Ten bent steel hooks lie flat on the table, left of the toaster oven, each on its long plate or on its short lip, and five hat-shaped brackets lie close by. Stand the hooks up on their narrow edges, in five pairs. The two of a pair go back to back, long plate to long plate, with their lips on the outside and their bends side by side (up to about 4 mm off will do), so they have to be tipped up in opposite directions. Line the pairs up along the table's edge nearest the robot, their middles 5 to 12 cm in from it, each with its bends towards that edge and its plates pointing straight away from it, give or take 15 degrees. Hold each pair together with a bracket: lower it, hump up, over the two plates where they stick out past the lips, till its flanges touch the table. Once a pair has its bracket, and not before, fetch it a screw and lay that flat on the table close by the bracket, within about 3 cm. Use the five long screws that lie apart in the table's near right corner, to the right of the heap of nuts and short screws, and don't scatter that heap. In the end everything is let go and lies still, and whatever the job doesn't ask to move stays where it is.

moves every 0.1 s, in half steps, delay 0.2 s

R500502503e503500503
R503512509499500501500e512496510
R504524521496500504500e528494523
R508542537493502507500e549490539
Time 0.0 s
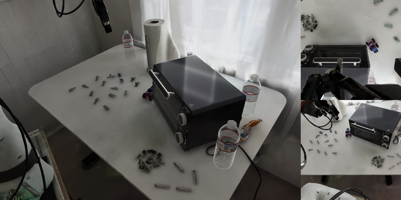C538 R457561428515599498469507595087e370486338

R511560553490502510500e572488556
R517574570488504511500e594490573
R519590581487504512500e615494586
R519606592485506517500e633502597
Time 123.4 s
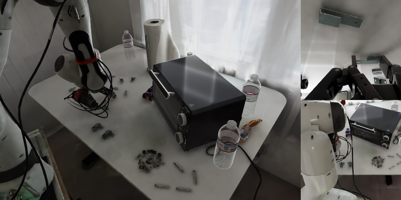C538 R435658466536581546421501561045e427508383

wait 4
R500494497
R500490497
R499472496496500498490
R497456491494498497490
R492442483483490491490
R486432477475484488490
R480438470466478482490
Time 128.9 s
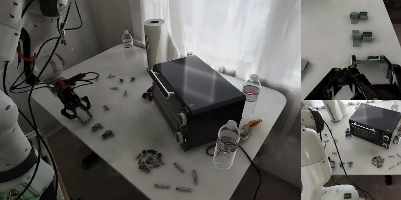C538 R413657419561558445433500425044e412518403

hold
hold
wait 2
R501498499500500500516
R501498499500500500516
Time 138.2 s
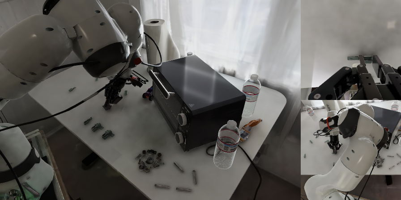C538 R431657441452581468557501418020e461537363

hold
hold
hold
hold
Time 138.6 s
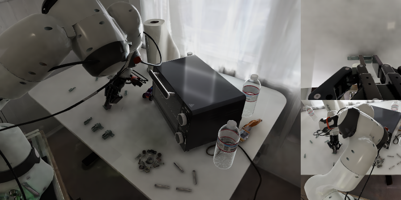C538 R431657441452582468557501418020e461536362

R500496500
R500490500
R499474499497502497490
R497460497496504496490
R490450493490508484490
R482448487484514474490
R474458481478520463490
R469470479476524457490
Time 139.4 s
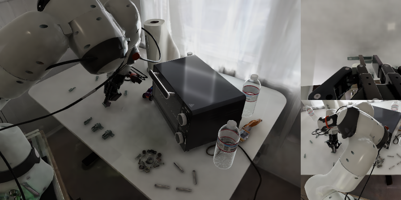C538 R431653442454583469556499417020e460533362

R471482481476526451490
R474490484477526447490
R479494487480526444490
R483498488482526443490e438444545
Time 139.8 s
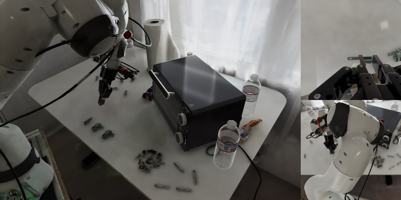C538 R425648439464586464545482412020e454524364

R486498488484526443490e438448545
R488498490484526443490
R487500493487526443490
R487498495489526442490
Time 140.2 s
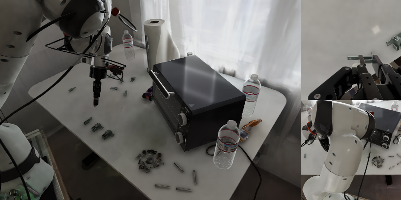C538 R420647436481589459527465411020e446516369

R486498497493526440490
R486498497494526442490
R486498497496524440490
R487498498497524442490
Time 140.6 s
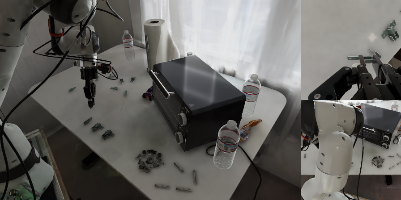C538 R415648434497589454506455411020e439512375

R487496498499524441490
R487494495497524439490
R487494495499524438490
R486496497500524439490
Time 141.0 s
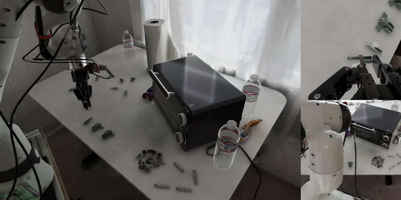C538 R411649432515586452481454413020e430509382

R484496498503522439490
R484496501503522439490
R484498504506522439490
R481500507506520439490
